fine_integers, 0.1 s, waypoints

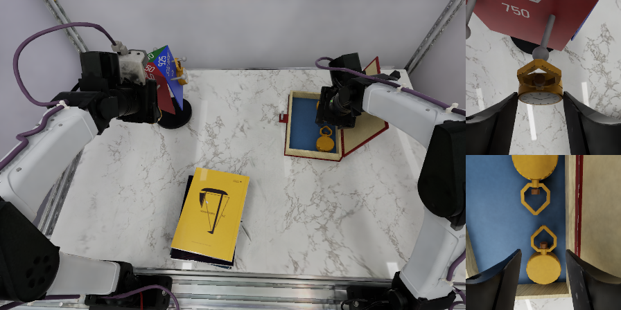R 467 -211 62, 49 -9 -87, -17 -98 0, 51. L 415 292 175, 71 -8 -70, -11 -99 0, 52. Camera -3 24 704, 48 7 -87, 5 -100 -5
46722,-21119,6183,29830,-2596,7927,5089,41485,29243,17464,28542,-1596,11922,5170

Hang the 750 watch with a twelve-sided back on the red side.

46687,-21082,6143,29845,-2528,7932,4960,41908,29262,17482,28557,-1644,11859,3844
